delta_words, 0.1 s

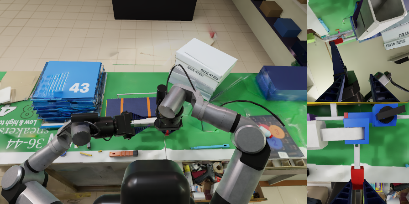R 99 785 390, -1 100 10, 100 0 8, 18. L -9 720 406, 88 35 31, -22 -29 93, 40. Camera 922, 3 81 59, 100 -4 0

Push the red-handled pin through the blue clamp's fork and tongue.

R away 5 tipaway 0 close 18 L right 0 close 1
